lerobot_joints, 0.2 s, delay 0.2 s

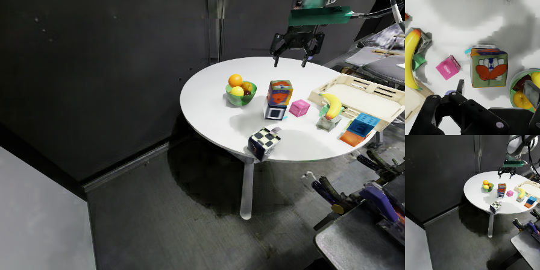R joints -1 20 1 -113 0 133 39, 611 -3 231, 0 0 -100, 61 79 0, 88. Camera 223 511 487, 65 -25 -71, -43 -90 -8
{"j1.pos": -1.5, "j2.pos": 20.2, "j3.pos": 1.3, "j4.pos": -113.0, "j5.pos": -0.5, "j6.pos": 133.1, "j7.pos": 38.9, "grip.pos": 100}

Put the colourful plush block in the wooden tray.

{"j1.pos": -1.7, "j2.pos": 24.3, "j3.pos": 1.4, "j4.pos": -110.5, "j5.pos": -0.7, "j6.pos": 134.7, "j7.pos": 38.1, "grip.pos": 100}
